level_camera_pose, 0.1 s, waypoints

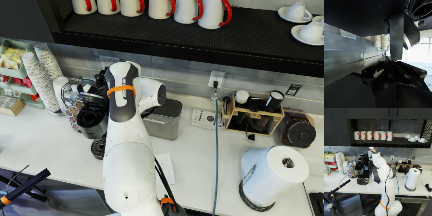R -266 583 668, -79 26 55, -57 -1 -82, 0. Camera 1029, 1 76 65, 100 -1 0
R433646417421526555443499418000

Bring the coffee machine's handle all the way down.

R428648402421528554443500418000
